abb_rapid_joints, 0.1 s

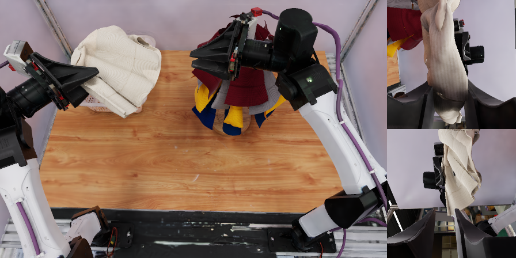R joints 29 87 105 -19 -48 89, 269 8 507, 23 97 -1, -2 -1 -100, 25. L joints 24 58 88 -34 67 -79, 221 219 505, 72 -69 -2, -8 -10 99, 31. Camera -161 -6 962, 50 3 -87, 3 -100 -2
T_ROB_R: MoveAbsJ [28.5,87.3,104.8,-18.7,-48.0,89.3], vmax, fine, tool0;
T_ROB_R: g_MoveTo 25.1;
T_ROB_L: MoveAbsJ [23.5,57.8,88.4,-34.1,67.4,-79.2], vmax, fine, tool0;
T_ROB_L: g_MoveTo 30.9;

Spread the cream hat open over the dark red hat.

T_ROB_R: g_MoveTo 25.6;
T_ROB_L: MoveAbsJ [24.7,56.3,84.7,-32.1,70.6,-86.1], vmax, fine, tool0;
T_ROB_L: g_MoveTo 0.0;
